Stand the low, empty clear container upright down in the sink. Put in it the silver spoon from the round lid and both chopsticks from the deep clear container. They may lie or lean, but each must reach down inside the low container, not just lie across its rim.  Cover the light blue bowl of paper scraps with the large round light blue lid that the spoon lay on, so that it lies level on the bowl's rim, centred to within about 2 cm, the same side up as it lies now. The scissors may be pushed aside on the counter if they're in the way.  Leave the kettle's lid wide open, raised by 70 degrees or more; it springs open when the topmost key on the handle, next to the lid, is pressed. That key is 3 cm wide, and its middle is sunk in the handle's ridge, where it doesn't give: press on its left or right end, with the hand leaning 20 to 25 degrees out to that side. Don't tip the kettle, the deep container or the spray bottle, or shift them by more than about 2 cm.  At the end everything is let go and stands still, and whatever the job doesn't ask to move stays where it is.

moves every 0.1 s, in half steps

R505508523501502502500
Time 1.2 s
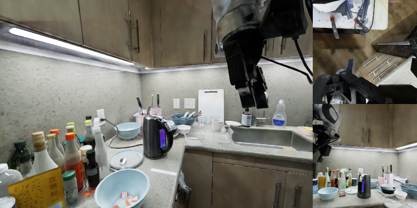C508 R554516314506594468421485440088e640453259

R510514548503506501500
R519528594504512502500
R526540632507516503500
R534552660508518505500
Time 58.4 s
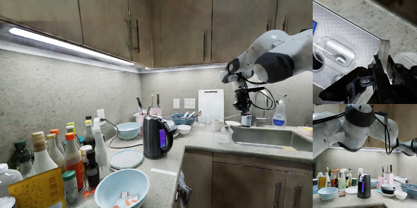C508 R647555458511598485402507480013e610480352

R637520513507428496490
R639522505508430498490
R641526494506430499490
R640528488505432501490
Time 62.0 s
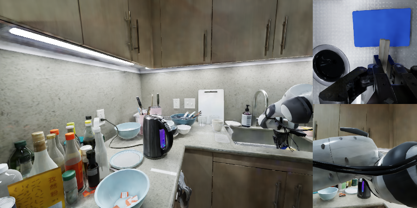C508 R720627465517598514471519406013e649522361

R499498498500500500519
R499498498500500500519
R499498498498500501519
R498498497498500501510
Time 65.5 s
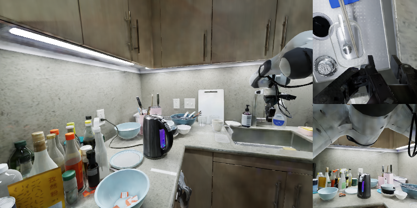C508 R689567456501600500450500413031e634481351

R455500480501508502500
R412496460503518501500
R378492445503524498500
R347488425503530498500
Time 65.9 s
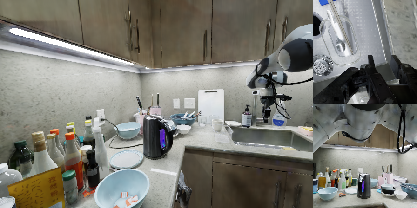C508 R677567452500600499443499418031e628474346

R328486410503532498500
R322486400504536500500
R326486395505536501500
R331488395505538501500
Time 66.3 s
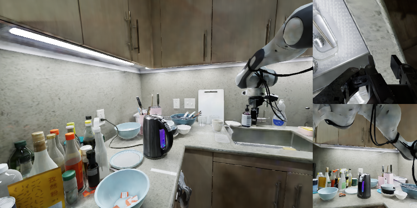C508 R654566442501600498431499428031e618462335

R334488397505538501500
R335486401507538500500
R335484406507538500500
R334484411509538499500
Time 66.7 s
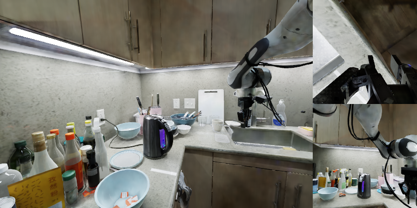C508 R624565426501600497417499444031e614452318

R333482414509538499500
R335482418509538499500
R336482419508538502500
R338482423508538502500
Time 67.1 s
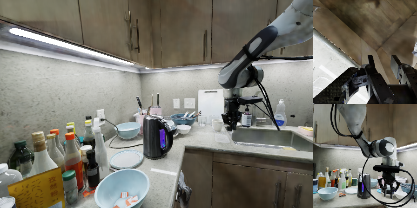C508 R601564413501600497409500458031e614448307

R339482424508538502500
R339484427507540500500
R338484430507540500500
R337484433507540500500
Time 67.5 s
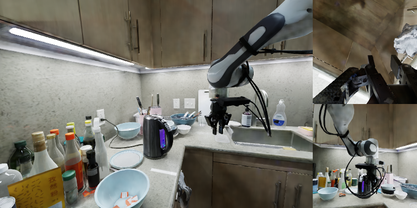C508 R572562398501600497402500479031e614447299

R336484434507538500500
R335486436507538500500
R334486435505540501500
R330486440505542501500
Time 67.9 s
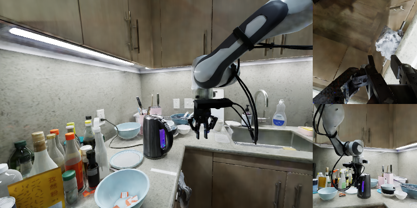C508 R547561384501600499400501497031e611446296

R324484445504542502500
R315490461504552502500
R307498475501560502500
R299512505498554501500
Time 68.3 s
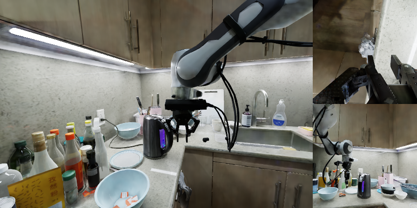C508 R522558373500600502402499522031e604448298

R295524533497546499500
R303538576496538498500
R307548606496536498500
R322558639496536498500
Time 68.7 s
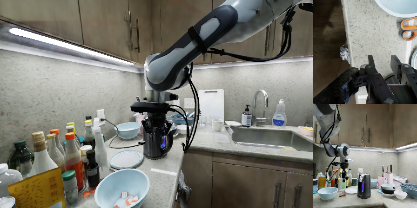C508 R496561378499600502408499540031e588456310

R335564659496536498500
R355564663496532498500
R371560658499530498500
R396550629499524498500
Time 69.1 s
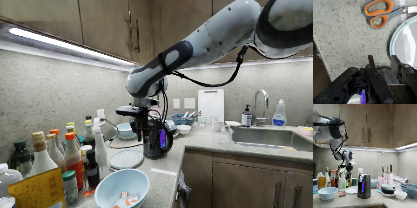C508 R479569398500600500416500554031e572473325

R416540600500518500500
R439526565500512500500
R458514542500506500500
R473506526
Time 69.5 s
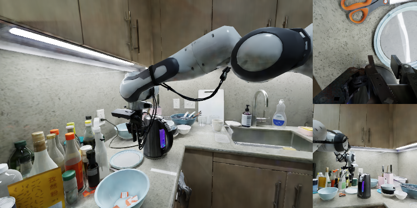C508 R473573406501600500419500558031e565487331

R481502519
R488502514
R491506512
R491506512
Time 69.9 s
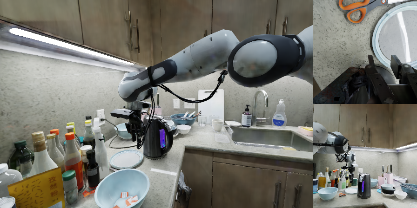C508 R471573407502600500419501559031e563490332

R490502511
R491496508
R495492503
R497492499
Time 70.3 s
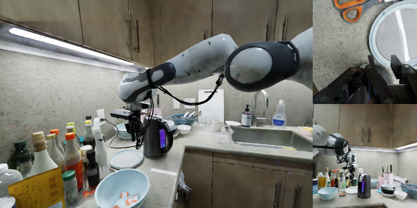C508 R470573408501600501419500559031e562492332

R500494496
R500498496
R501500495
R502500496
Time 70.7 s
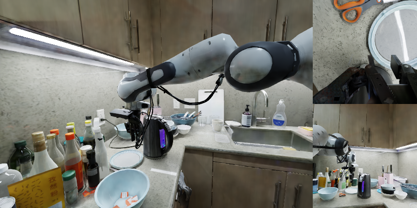C508 R470573408501600501419500559031e562492332

R503500498
R503500498
R503500498
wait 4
R504520495
R505542492
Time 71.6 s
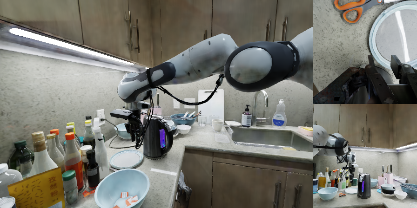C508 R470574408501600500419501559031e562492332

R504578491
R501608490
R499624494
R496630498
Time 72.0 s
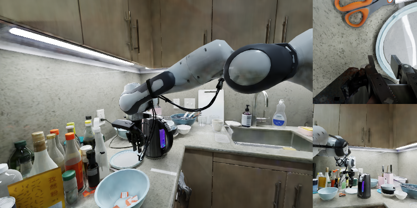C508 R472586406502600499419502559031e562493333

R492610502
R490586506
R486560508503500505500
R485546507503500505500
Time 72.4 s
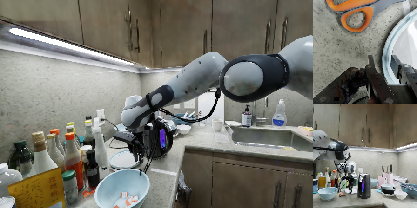C508 R473601405503600499419503559031e560498334

R485528507503498505500
R485516507503498505500
R485508507
R485506507
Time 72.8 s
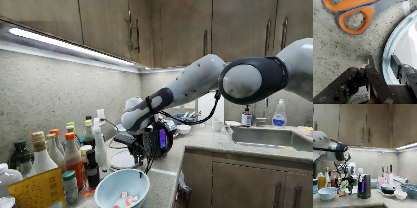C508 R473604405502600499419503559031e560499334

R485506507
R489506505
R492506502
R495504503
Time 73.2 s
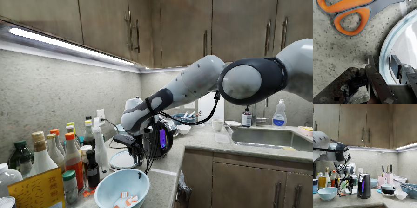C508 R471604406500600500419500559031e560500334

hold
hold
hold
hold
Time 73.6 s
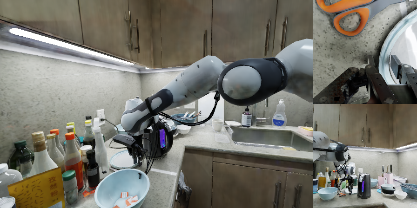C508 R471605406500600500419500559031e560500334

hold
R498498501500500500469
R498500501500500500469
R500500500500500500471
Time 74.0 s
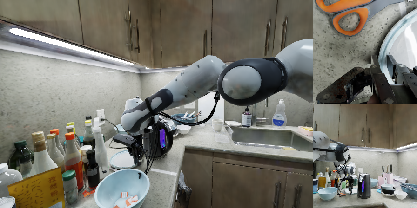C508 R471604406500600500419500559016e560500334

R500500500500500500481
R500502500500500500488
R500502500500500500488
R500502500500500500488
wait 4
R506480494
R511458487
R519422474
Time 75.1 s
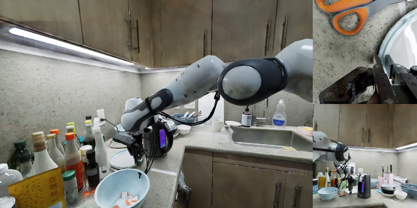C508 R471603406500600501419499558012e560499334

R528388462
R540364443
R551352429
R563362408497500495490
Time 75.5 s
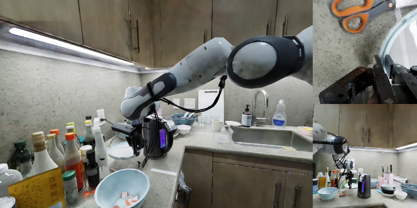C508 R471587403498600502418497558012e563488330

R570376392496498493490
R575406365496486493490
R577430346497474495490
R577456329497466495490
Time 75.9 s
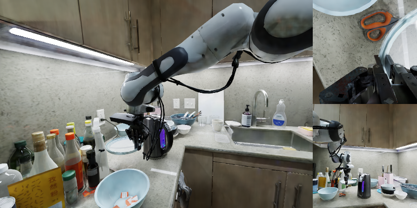C508 R476574388499600500414499551012e570473321

R576470325501464497490
R576480325502462499490
R577482329503462498490
R577482341504464500490
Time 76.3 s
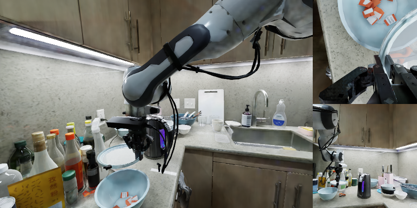C508 R481572364500600498406501535012e578461311

R574482352504464500490
R566482385507472500490
R558484411507478500490
R548486448507486500490
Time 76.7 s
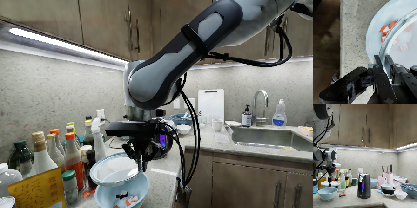C508 R486571347500600498402501522012e585455304

R538488474505492501490
R529490490504494500490
R525492494504496500490
R521492496
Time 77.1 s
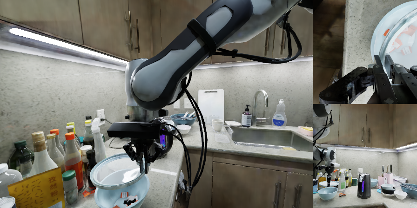C508 R488570345500600498402501520012e587454302

R521492496
R520492497
R515492498
R510496501
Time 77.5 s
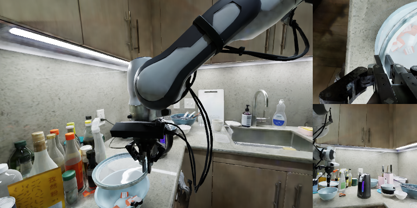C508 R490570344500600499402500519012e589453301

hold
hold
R497502502
R494502501
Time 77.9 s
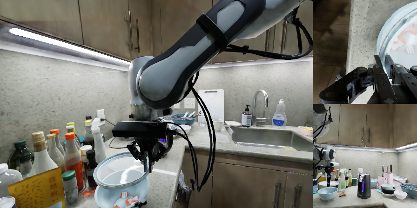C508 R491569344500600500402500519012e590452300

R494502501
R494502501
R494502501
R494502501
R494502501
R494502501
R493522500
R491540501
R490558499
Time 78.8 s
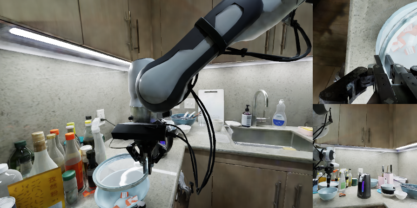C508 R490572344500600500402500518012e588453301

R492568498
R493562497
R498552497
R500540496
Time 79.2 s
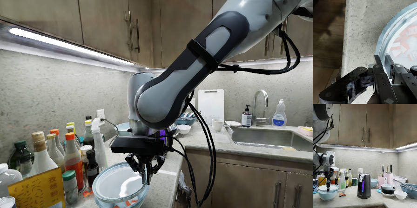C508 R489581344500600499402500518012e584456304

R502532496
R502520496
R504510495
R504504495
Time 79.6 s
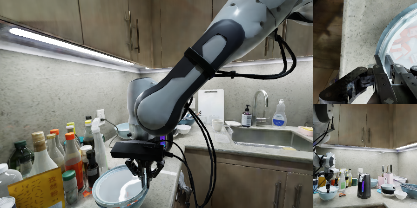C508 R488584345500600499402500518012e582457305

R506502494
R506502494
R506502494
R507502496
R507502496
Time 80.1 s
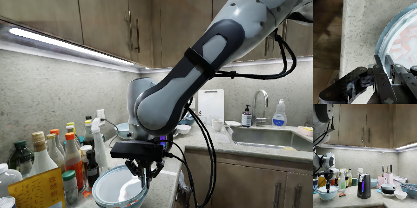C508 R488584344500600500402500519012e582457305

R507502496
R507502496
R507502496
R508500498
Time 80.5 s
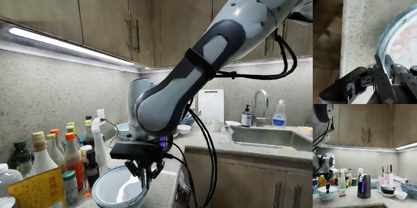C508 R488584344500600500402500519012e582457305

R506500499
R506500499
R504500500
hold
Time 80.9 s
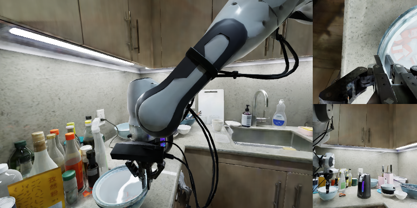C508 R489584344500600500402500519012e583457305

hold
hold
hold
R501500502500500500514
R501498502500500500513
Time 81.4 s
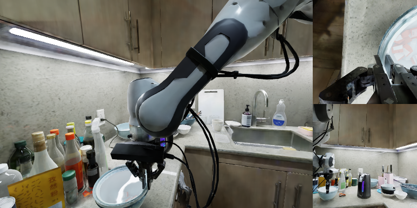C508 R489584344500600500402500519016e583456304

R501498502500500500513
R497494502500500500505
R494472501
R494450501
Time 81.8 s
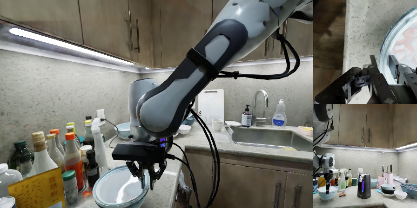C508 R490584344501600500402501519025e583456304

R497410511
R498376520
R504372545506486499500
R511382564511472495500
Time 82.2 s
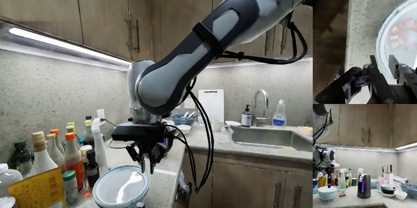C508 R491570347501600503402501517025e588453301

R520400598519458489500
R527414626523450484500
R530422646525446483500
R529424656525444483500
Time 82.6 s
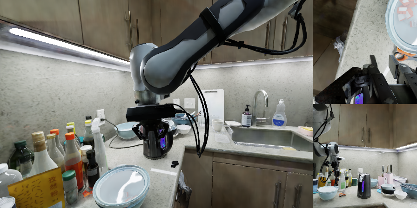C508 R496557365506599516400507495025e592451301

R529422656525442483500
R528420654525442480500
R529418651525442480500
R529416651527442479500
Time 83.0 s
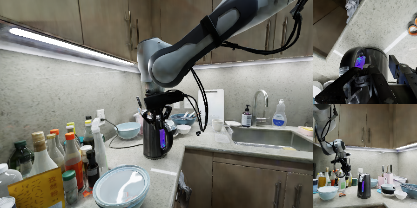C508 R501547385508595530405516472025e594451303

R523422643525446483500
R518428634524448485500
R511444606519458489500
R505456581514466492500
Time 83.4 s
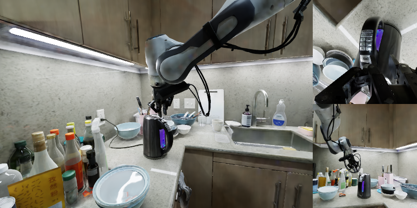C508 R507536405507590544417529452025e595451305

R495472550509478495500
R487482529505486497500
R485488518503490498500
R483490515503492501500
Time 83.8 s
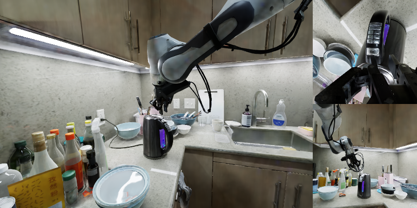C508 R508535409506589546420532449025e596451305

R485490514503492501500
R485492514503494501500
R487494513
R490498511
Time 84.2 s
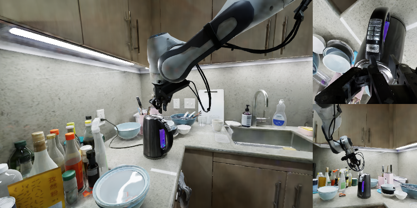C508 R507533410505588547421532447025e595451305

R491502508
R494504506
R497504502
hold
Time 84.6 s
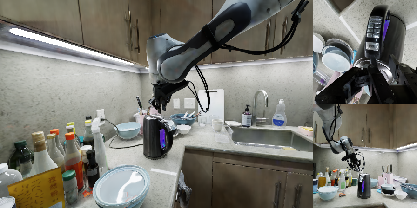C508 R506534410505588547422532447025e595452306

hold
hold
hold
hold
R503514510500500500475
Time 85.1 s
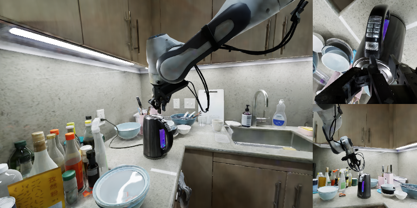C508 R506534411505588547422532447024e594452307

R504530521500502500475
R505550535500502500478
R505564544500504500487
R503562540
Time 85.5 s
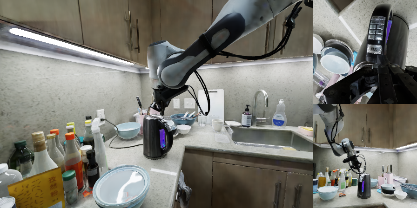C508 R507540415505588547422533447000e593454309

R502554534
R498540524
R497532514
R498526508
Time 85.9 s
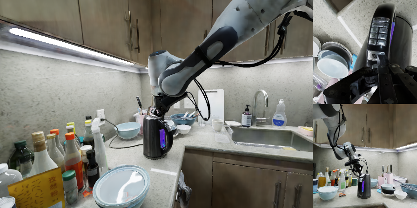C508 R507547418505588546422533446000e590456313

R499526505
R500518504
R502512503
R503508501
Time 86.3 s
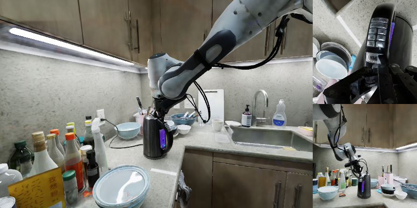C508 R506549418505588547422533446000e589456313

R503508501
R503508501
R504508500
R503508498
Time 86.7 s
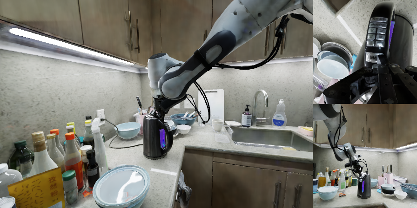C508 R506548419505588547421532448000e589456313

R503508498
R503508498
R503508498
R503508498
